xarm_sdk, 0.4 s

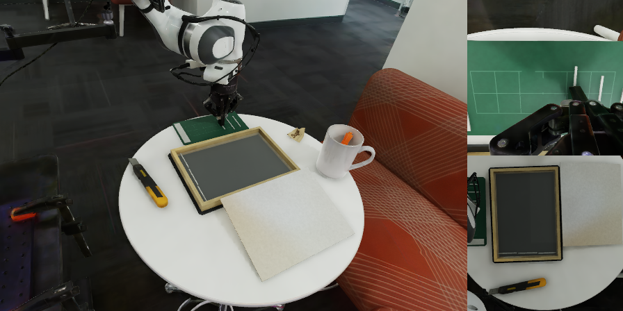R 652 279 16, 0 0 -100, 100 4 0, 1. Camera 326 -390 551, 37 64 -67, 90 -43 9
arm.set_servo_cartesian([652.4, 278.9, 15.6, -179.8, 0.2, 92.4])
arm.set_gripper_position(12)

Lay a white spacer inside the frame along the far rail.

arm.set_servo_cartesian([651.2, 277.3, 44.7, -182.7, 0.0, 92.4])
arm.set_gripper_position(0)
